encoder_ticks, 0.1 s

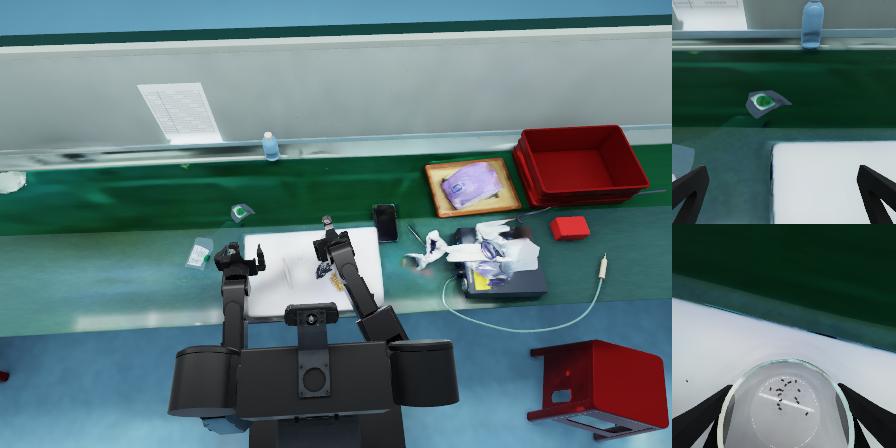R joints -14 -1 24 -91 -3 -7 64, 474 -39 40, 61 19 -77, 30 -96 0, 69. L joints -4 -4 2 105 4 0 -32, 442 233 87, 93 1 -36, 2 -100 0, 99. Camera -90 -30 1234, 47 -3 -88, -5 -100 0
1890,2040,2319,1018,2012,1963,2773,69,2001,2001,2067,3243,2096,2047,1684,99

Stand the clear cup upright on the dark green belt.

1885,2039,2319,1002,2014,1962,2793,67,2001,2001,2067,3243,2096,2047,1684,99
